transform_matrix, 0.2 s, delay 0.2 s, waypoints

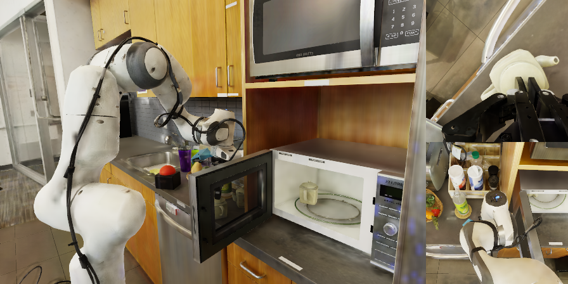R 543 101 88, -5 9 -99, 88 47 0, 10. Camera -231 -559 504, 74 65 -19, 65 -76 -4
matrix: -0.472 0.880 -0.052 0.543 0.875 0.475 0.090 0.101 0.104 -0.003 -0.995 0.088; gripper: 0.010

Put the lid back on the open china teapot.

matrix: -0.477 0.877 -0.053 0.539 0.872 0.480 0.093 0.102 0.107 -0.002 -0.994 0.089; gripper: 0.000
